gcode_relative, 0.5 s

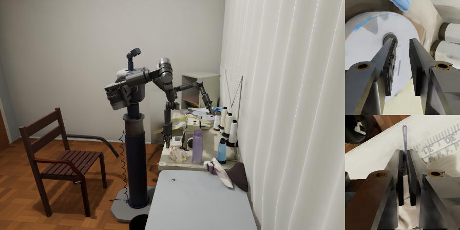R 323 -215 16, 0 1 -100, 44 90 1, 4. L 686 438 86, 36 -61 -71, 36 -61 71, 15. Camera 531 -1772 849, -10 93 -34, 99 11 0

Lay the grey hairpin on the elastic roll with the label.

T1 G91 G1 X-3.3 Y1.6 Z1.4 A0.0 B0.0 C0.0 S4.6
T2 G91 G1 X0.0 Y0.0 Z0.0 A0.0 B0.0 C0.0 S15.6
